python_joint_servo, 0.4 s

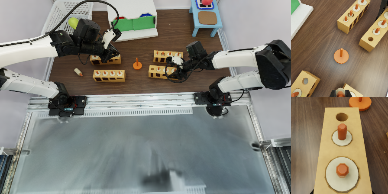R joints 37 67 18 -3 -32 -30, 152 -178 44, 9 72 -68, 98 -17 -6, 52. L joints -58 67 51 -27 0 1, 186 107 187, 38 -62 -69, -85 -53 0, 9. Camera -291 -23 746, 39 -1 -92, -3 -100 0
right.servo_j([0.643, 1.177, 0.310, -0.051, -0.564, -0.529])
right.gripper.move(0.052)
left.servo_j([-1.014, 1.177, 0.885, -0.465, -0.002, 0.010])
left.gripper.move(0.009)

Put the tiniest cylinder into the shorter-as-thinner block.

right.servo_j([0.638, 1.253, 0.261, 0.119, -0.585, -0.542])
right.gripper.move(0.011)
left.gripper.move(0.000)
